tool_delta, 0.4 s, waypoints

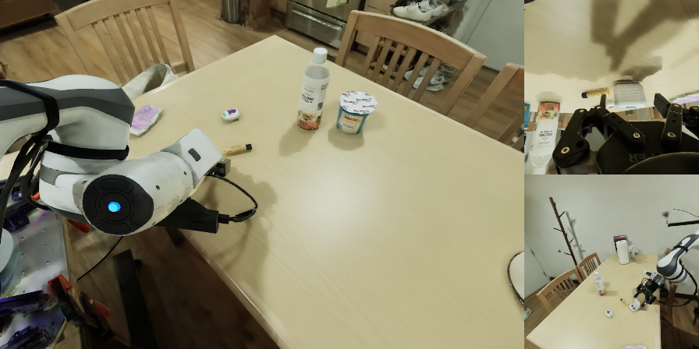R -132 474 422, 7 64 76, -100 -1 10, 79. Camera 516, 0 78 63, 100 0 0

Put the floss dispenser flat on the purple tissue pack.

R466499485511511509499
